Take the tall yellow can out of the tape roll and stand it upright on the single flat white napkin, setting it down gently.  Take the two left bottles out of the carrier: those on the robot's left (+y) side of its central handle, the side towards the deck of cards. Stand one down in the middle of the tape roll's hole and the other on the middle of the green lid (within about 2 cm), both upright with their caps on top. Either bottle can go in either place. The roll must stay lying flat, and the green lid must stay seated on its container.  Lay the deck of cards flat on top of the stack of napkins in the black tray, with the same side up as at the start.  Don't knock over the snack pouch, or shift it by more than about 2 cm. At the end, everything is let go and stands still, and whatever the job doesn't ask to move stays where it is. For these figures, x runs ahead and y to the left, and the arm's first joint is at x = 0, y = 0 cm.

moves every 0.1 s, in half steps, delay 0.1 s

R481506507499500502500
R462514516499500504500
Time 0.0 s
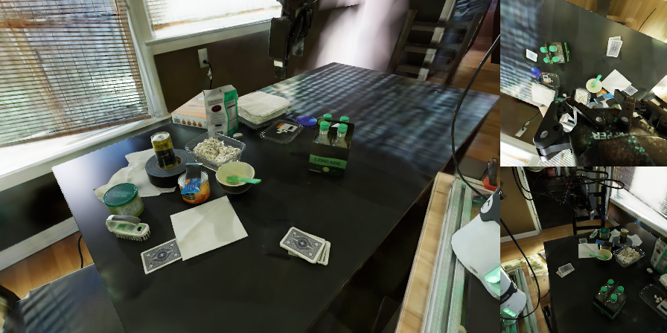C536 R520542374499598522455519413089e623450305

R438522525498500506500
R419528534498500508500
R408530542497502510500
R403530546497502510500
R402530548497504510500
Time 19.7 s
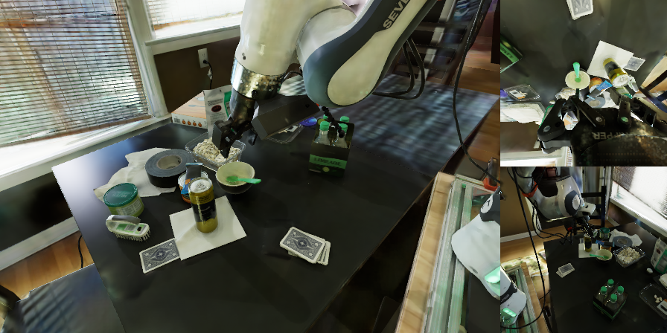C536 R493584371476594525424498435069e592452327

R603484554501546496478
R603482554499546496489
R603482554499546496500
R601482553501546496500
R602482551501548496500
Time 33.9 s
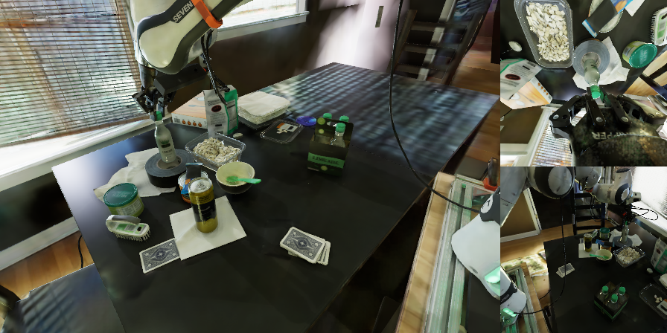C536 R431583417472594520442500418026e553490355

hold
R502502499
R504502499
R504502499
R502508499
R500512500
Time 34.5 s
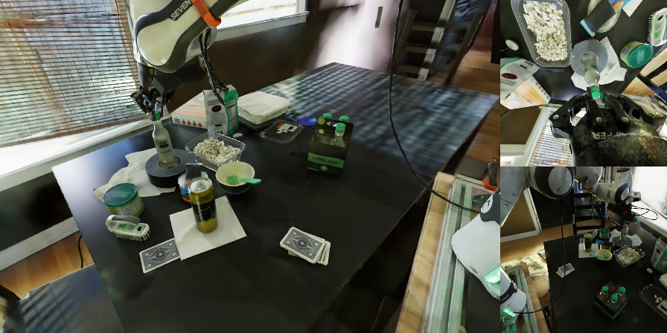C536 R430583416472594519443499418026e552491355

R498516499
R498520499
R496520501
R496518501
R493518502
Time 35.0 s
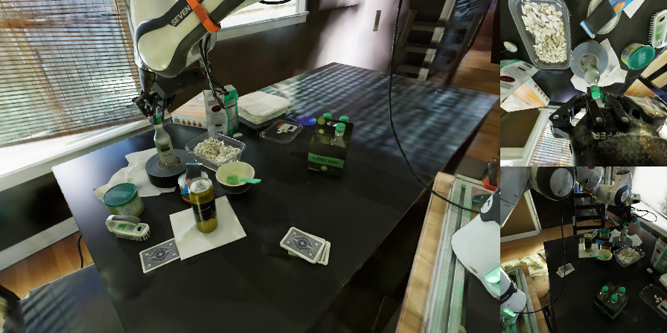C536 R431586416473595518443499418026e552492355

R493518502
R491518502
R491518503
R491518503
R490516505
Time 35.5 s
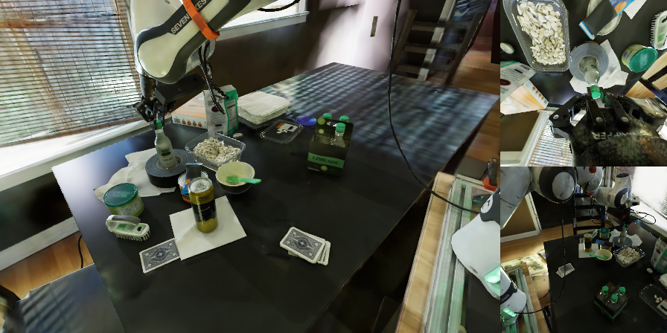C536 R430590415473595517444499417026e551494355

R492516506505502504490
R491516508505502504490
R491518508505502504490
R493518508505502504490
R493518510505502504490
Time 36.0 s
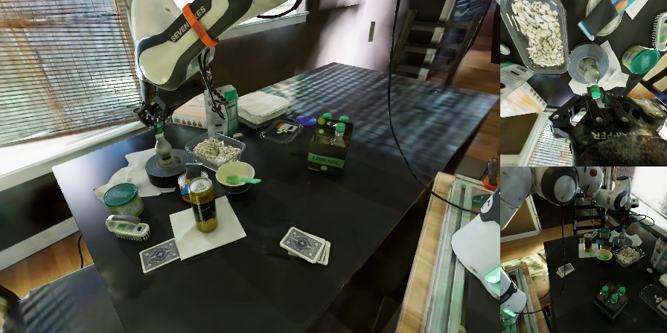C536 R430594414474595517444499417026e550496356

R495518511505502504490
R495518511507502504490
R495518511507502504490
R495518511507502504490
R495518509505502504490
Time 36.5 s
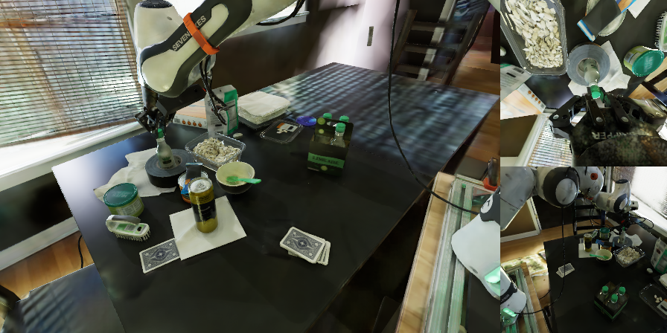C536 R430597414473595517444499417026e549498356

R497524510505502504490
R497530510505502504490
R497536510505502504490
R500500500500500500490
R500500500
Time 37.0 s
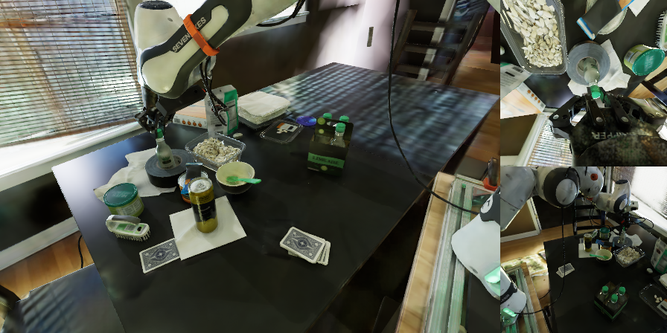C536 R429597415472595517444498417026e549498356

hold
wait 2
R501502498500500500533
R501502498500500500532
R501502498500500500532
R502502499500500500523
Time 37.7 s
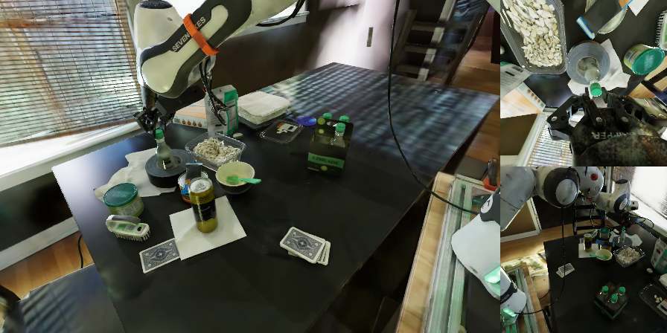C536 R429597415472595517444498417041e549498356

R510482495500500500512
R517462492
R529438488
R543418481501504498500
R573422478499510498500
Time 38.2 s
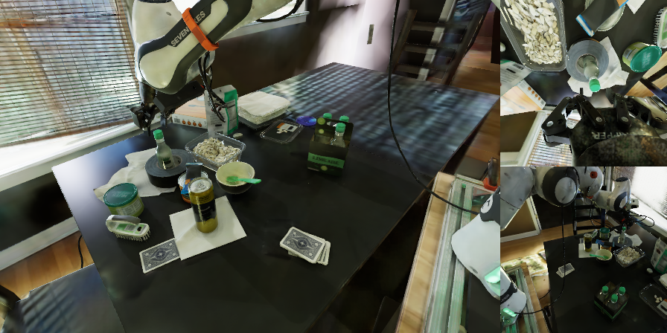C536 R428592415471594518444498417058e550496355

R597434477497518497500
R619454479497526497500
R628468482499530498500
R632478483501534498500
R632484483500536500500
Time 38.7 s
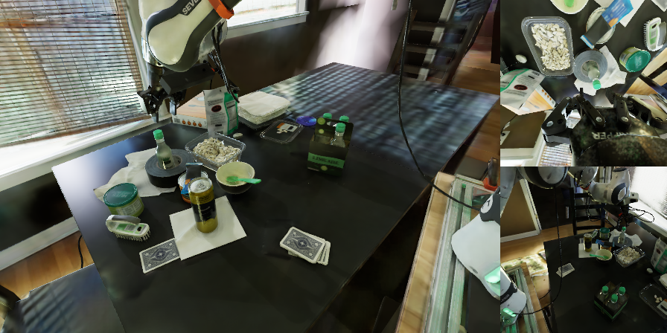C536 R440582413474595519437498422058e557482352

R632486483502536501500
R630486482504536501500
R630486482503534503500
R628486484505534504500
R628484484506534502500
